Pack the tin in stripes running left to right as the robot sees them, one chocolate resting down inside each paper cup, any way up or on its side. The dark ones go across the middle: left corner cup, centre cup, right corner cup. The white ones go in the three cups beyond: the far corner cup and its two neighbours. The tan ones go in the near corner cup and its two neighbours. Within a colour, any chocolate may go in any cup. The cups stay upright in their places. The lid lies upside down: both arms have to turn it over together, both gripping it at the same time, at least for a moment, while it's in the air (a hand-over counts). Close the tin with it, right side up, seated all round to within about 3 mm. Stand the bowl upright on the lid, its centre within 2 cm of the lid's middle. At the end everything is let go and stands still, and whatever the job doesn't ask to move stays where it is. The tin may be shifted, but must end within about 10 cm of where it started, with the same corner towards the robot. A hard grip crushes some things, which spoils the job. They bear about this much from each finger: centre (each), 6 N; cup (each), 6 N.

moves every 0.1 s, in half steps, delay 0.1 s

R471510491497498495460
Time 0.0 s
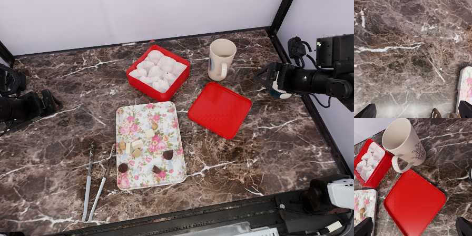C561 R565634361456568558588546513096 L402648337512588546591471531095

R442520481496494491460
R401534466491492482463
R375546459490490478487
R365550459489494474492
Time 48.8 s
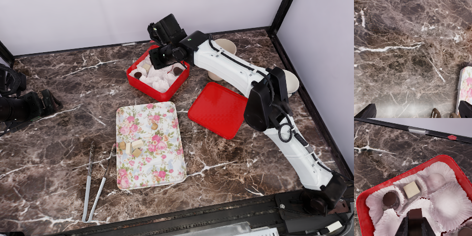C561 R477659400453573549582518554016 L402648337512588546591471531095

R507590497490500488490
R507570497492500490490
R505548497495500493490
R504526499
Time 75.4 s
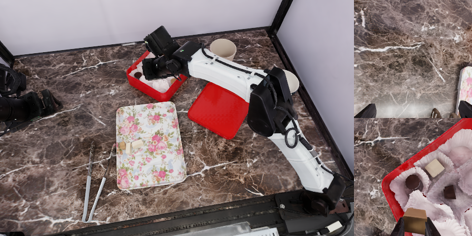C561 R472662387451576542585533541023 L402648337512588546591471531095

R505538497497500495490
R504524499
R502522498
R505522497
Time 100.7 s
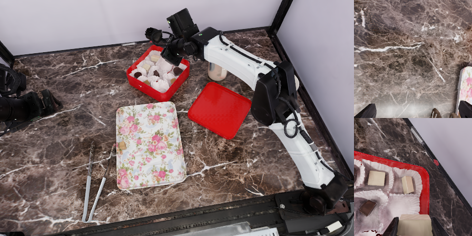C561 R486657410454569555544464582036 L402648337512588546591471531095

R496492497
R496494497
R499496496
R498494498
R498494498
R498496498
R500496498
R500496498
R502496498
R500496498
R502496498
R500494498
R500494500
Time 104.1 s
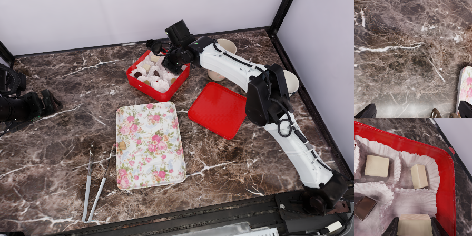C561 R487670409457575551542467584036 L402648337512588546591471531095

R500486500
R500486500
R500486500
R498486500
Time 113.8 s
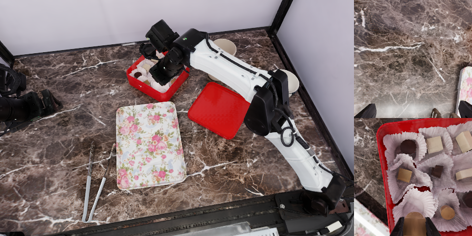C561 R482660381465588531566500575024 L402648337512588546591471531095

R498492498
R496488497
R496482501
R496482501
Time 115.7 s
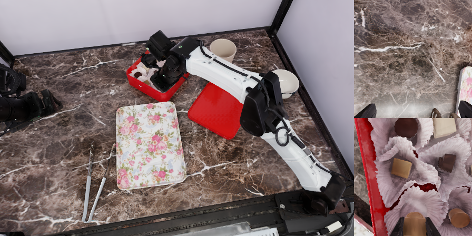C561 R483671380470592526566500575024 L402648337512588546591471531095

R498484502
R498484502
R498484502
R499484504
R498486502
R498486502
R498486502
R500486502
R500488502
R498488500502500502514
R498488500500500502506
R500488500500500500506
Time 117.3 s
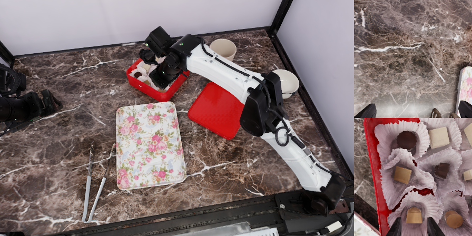C561 R481666381468590529566500575030 L402648337512588546591471531095

R507496495498500500500
R506470499504500503500
R501428504510500510500
R498392510515500517500
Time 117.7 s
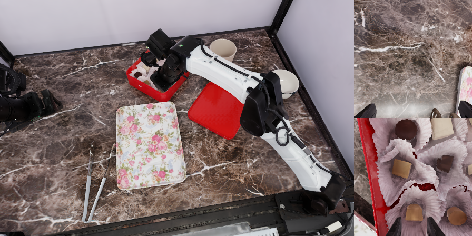C561 R483667380470591527566500575030 L402648337512588546591471531095

R509378506515506519500
R522384504511512516500
R562406483500530510500
R591424468491546506500
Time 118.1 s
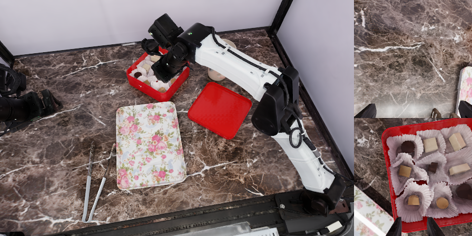C561 R485649379464587533569501572030 L402648337512588546591471531095

R629446448480562500500
R642446444475574502500
R655464439472582499500
R662486434466588496500
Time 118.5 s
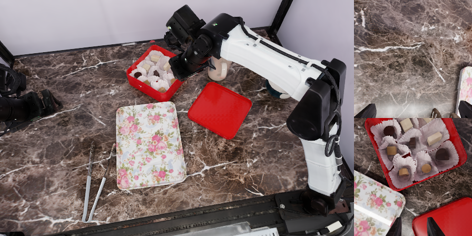C561 R505640369474591533587508548030 L402648337512588546591471531095

R667520431461594493500
R667544431457596492500
R660576437457594492500
R649594442457592492500
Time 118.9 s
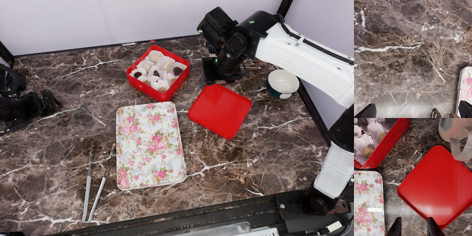C561 R531642359489597523599510504030 L402648337512588546591471531095

R625604449463584493500
R604604456466576496500
R577598467474562499500
R561590477479552502500
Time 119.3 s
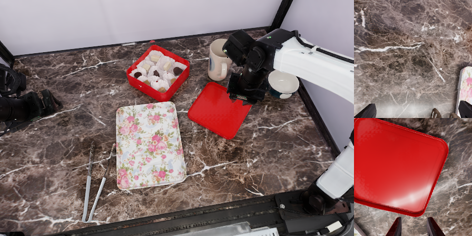C561 R551657351502600506593501464030 L402648337512588546591471531095

R541580487487540504500
R528574491491530504500
R511562496495518503500
R502556498497510504500
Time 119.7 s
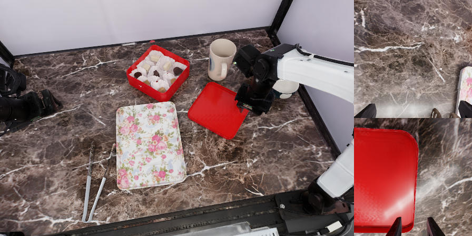C561 R557667349502600501586499449030 L402648337512588546591471531095

R498542500498506502500
R501534496
R503530494492502499500
R506528491492502499500
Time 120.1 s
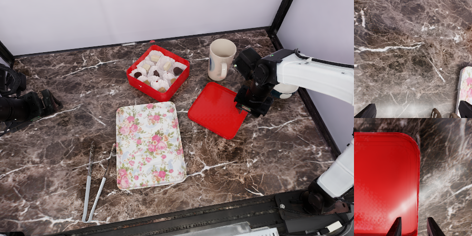C561 R556669351500600504585502447030 L402648337512588546591471531095

R506528489491500496500
R506528487491500496500
R506526487491500496500
R506520489492500497500
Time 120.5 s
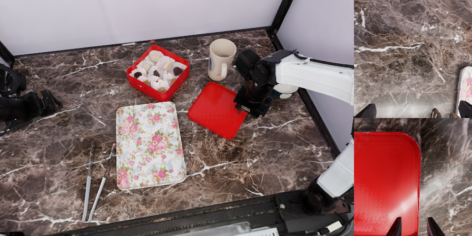C561 R557671350501600502585500447030 L402648337512588546591471531095

R503508494
hold
hold
hold
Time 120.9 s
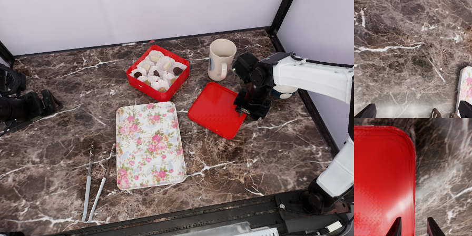C561 R557673349502600500585499447030 L402648337512588546591471531095

R500508500
R502516502500502502500
R502526502
R502530500
R500530502
R497528504
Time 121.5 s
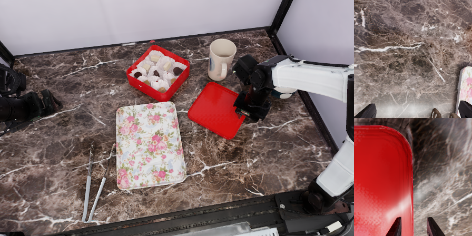C561 R558677349501600499584498446030 L402648337512588546591471531095

R495518503
R497512504
R497504504
hold
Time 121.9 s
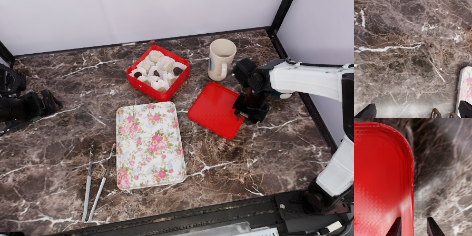C561 R557679349501600499584499446030 L402648337512588546591471531095

hold
hold
hold
R500502498500500500470 L520488489511512496460
R500502498500500500470 L542478479522524492460
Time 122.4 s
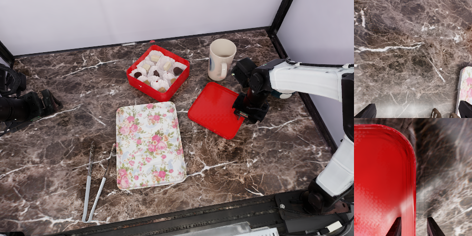C561 R557679350501600500584499446016 L402648337512588546591471531082

R490494486500500500484 L572460462539544485464
R483486472 L595440456554558481489
R476478463 L616426456565572477493
R471470456 L626422458572580474500
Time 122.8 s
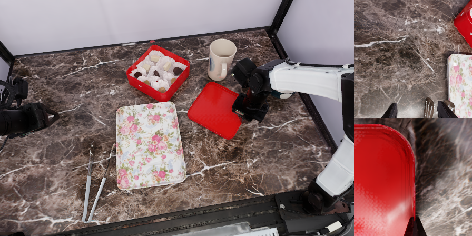C561 R556679348501600500584499445002 L412643328528577557592461508047

R474440465508498503499 L626424458572582474500
R482408474511498504499 L626426456574582475500
R464380483532494512499 L620426457571578476500
R441366487550490517499 L614426456569576476500
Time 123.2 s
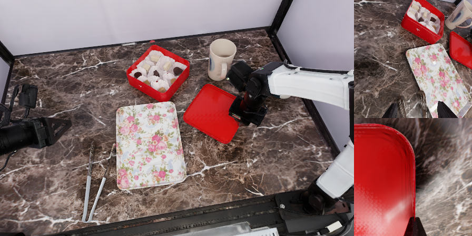C561 R553672343499600502585502447002 L428636321557554562582454465047

R406372489569484523499 L601428457565568479500
R390388490581484527499 L593430458560562480500
R381408497590486531499 L580438460554554483500
R372414509598488534499 L572442462550548485500
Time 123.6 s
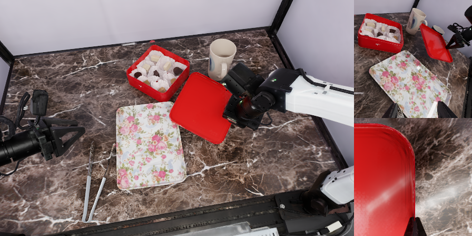C561 R538657337487594531590525463002 L440629316577533554563459434047

R371408519601490539499 L557452468541540487500
R369398527602492545499 L548460470537534488500
R379390531595496548499 L533472477526524492500
R387384530591496549499 L523486484517516495500
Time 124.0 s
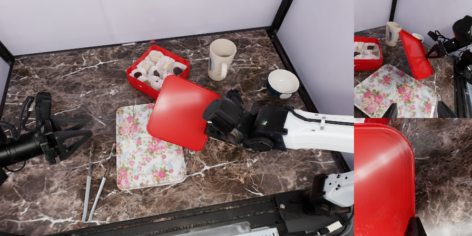C561 R521654333471574561589544488002 L447623313586520546551467420047

R397386528580498543499 L514494488511512498500
R409398522572498538499 L510500490508510499500
R426408517559500533499 L510502492506508499500
R439414513552500530499 L508504491504508499500
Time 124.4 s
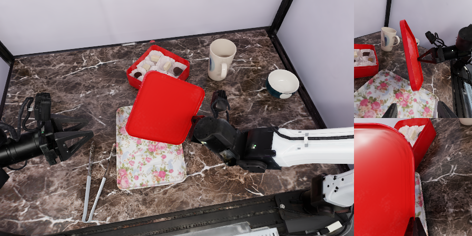C561 R508647335459549577583556509002 L448622312588518545548469418047

R459422511538502525499 L507504493504506501500
R474430510527504521499 L505502495
R487440506519504518499
R491450504514504515499
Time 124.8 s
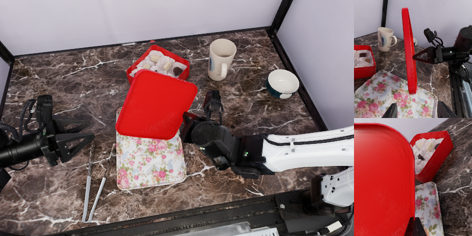C561 R504643336456537582579559516002 L449622311589517543546470416047

R491456503512504512499
R492460501510502512499
R492464501510502512499
R494470501506502509499
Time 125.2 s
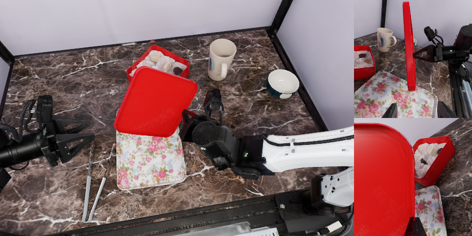C561 R504640336456533583578560517002 L449622311589517543546471416047

R496478501505502507499
R498486500
R498490500
R498492500
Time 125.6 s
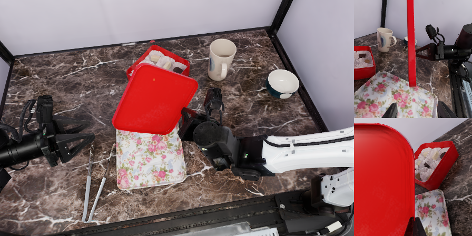C561 R504638336456530585577562518002 L449622311589517543546471416047

R498494500
R498494500
R498494500
R498494500
R498496500
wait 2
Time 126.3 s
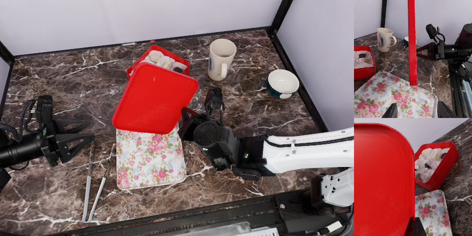C561 R504638336456530585576562518002 L449622311589517543546471416047

hold
L514506511
L527512521502500500500
L541514530
L544506536504496499500
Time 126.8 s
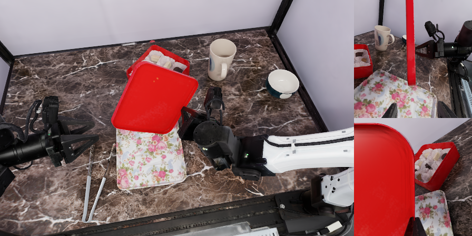C561 R503637336456530585576562518002 L453625312590520539544469416047

L544494538509492497500
L544484540511492496500
L535476541511490494500
L529470540511490494500
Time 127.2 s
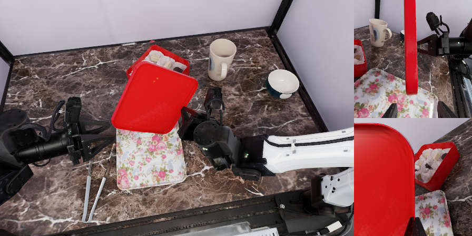C561 R503637336456530585576562518002 L460630314590522538544469416047

L516464533512490492500
L508464526512492492500
L502466523509494494500
L501468518509496494500
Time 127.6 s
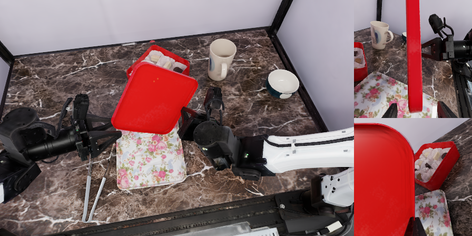C561 R503638336456530584576562518002 L462629316589520541545470416047

L501472516507496495500
L501472516507496495500
L499476514505496495500
L500482510505496497500
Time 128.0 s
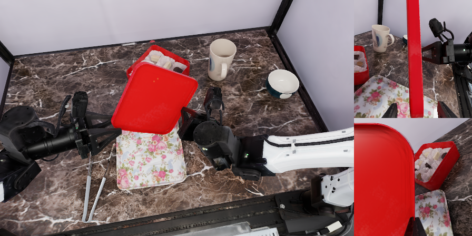C561 R503638336456530584576562518002 L462626318589518542546472416047

L499494506
hold
hold
hold
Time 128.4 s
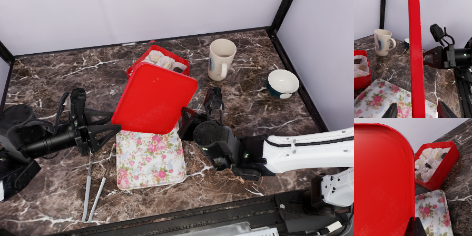C561 R503638336456530584576562518002 L462625319588517543547472416047

hold
L500500498500502500460
L500500498500502500460
L500500498500502500469
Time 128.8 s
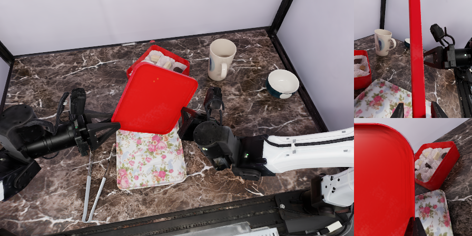C561 R503638336456530584576562518002 L462625318589517543546471416012

L500502500500500500488
L500502500500500500488
L500502500500500500488
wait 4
R500500500500498500531
R500500500500498500531
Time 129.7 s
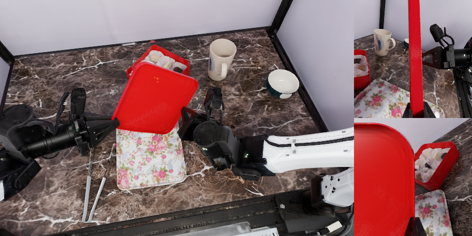C561 R503638336456530585576562518007 L462626319589517543546471416012

R500500500500500500525
hold
hold
hold
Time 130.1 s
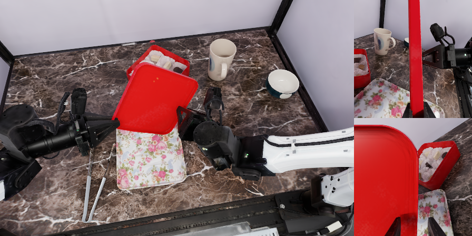C561 R503637336455530584576562518032 L462626319589517543546471416012

hold
R514492480
R524486460
R534482447
R543494445499500492500
R549518476502496476500 L495502526517502507490
R550534503504490464500 L492508553534504516490
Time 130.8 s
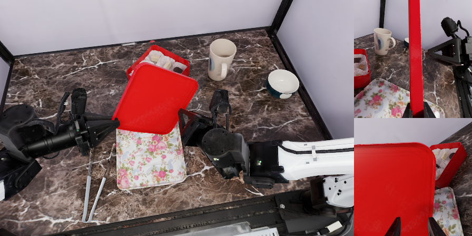C561 R505629328451526583571567521032 L462626319589517543546472416012

R544544547510476447500 L492516590556508526490
R537546578514462433500 L492516614575512534490
R530548603518450422508 L494510621593516539490
R517552599519438418508 L497506619602522541490
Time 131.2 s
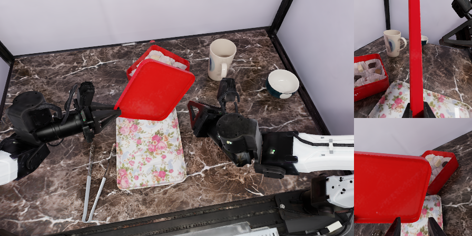C561 R513629341451531582581551530035 L460632335586520546548499412012

R503550582517432420505 L499504616608524544490
R489538571515432428500 L498504613610524544490
R484540556512436435500 L496508611610524546490
R486548546509442441500 L496510611607524548490
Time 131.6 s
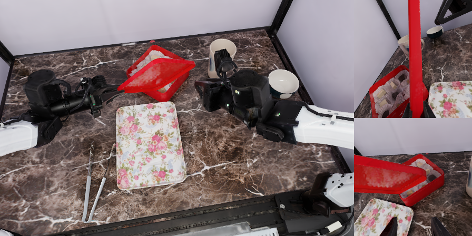C561 R515630357445540573583521551040 L459636354586517548535548420012

R492550533505452450500 L496514611605522547490
R493546525504460458500 L495518609601522547490
R494542509499470469500 L494526603593520545490
R494536499498480479500 L493530596588520542490
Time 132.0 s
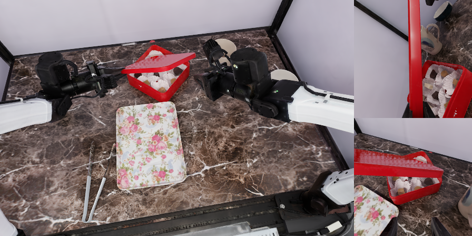C561 R515633364441548566576503565040 L458638373587513548515586451012

R495534493494486487500 L495538586576518538490
R497532493494490491500 L494546578567516536490
R499528496496492491500 L495558564552514530490
R498526498495494493500 L495564552540512526490
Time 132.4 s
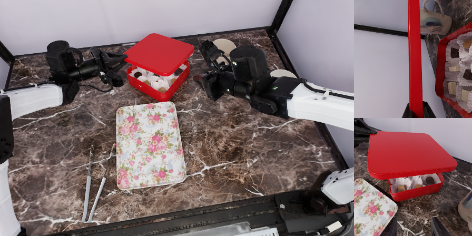C561 R515634363440550563573501569040 L458642387587509548497599487012

R500524500495496493500 L497566530523510518490
R500516500 L498564514512508512490
R500506500 L498546502503508507490
L498526500499506504490
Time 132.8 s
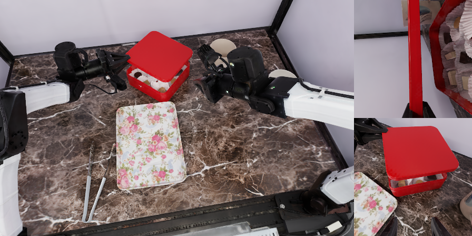C561 R515637362441553560571500570040 L457650391587511547489599497012

R500496502 L498512500500506502490
R500496502 L498506500
L498506500
L498508500
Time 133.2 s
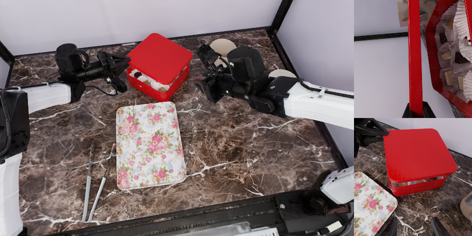C561 R514637362440553560571500570040 L457651391588511547488599499012

L498510500
L498514500494502499490
L498518498494502501490
L500514498
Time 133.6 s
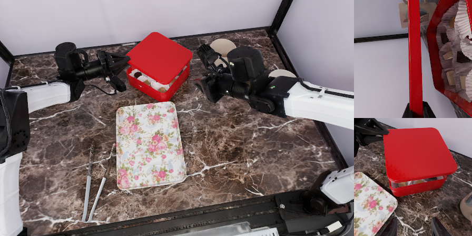C561 R514637363440553560571500570040 L457651391589510545489599499012

L500506498
hold
L500494500
L500494502
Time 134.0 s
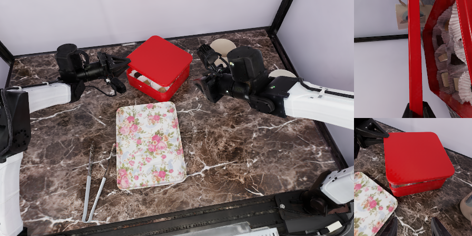C561 R514637363440553560571500570040 L457652391589512545488599497012

L500494502
L500506502
L500520500502500498490
L500530500
L498536502
L498532500503502496490
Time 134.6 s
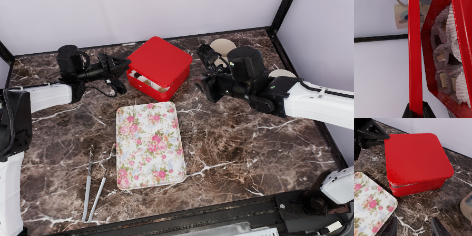C561 R514637363440553560571500570040 L457656391589512544488599497012

L498524500505502497490
L498518500507500495490
L500514500507500495490
L496512499505500495490
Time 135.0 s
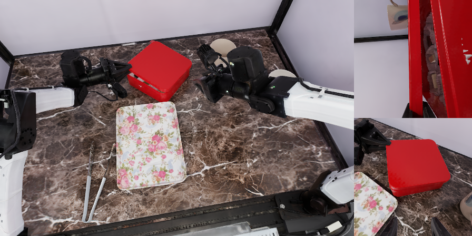C561 R514637363440553560571500570040 L457660391589511544489599498012

L494512499503500494490
L490512498499500494490
L488512498499498494490
L489512496499498494490
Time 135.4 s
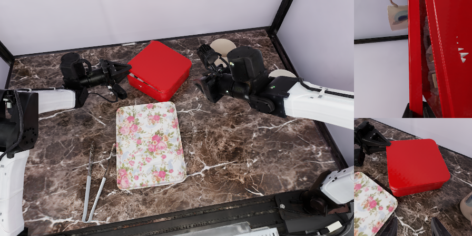C561 R514637363440553560571500570040 L456661391589509544490599500012

L489512496497498493490
L493512495497500493490
L495512495497500495490
L495512495
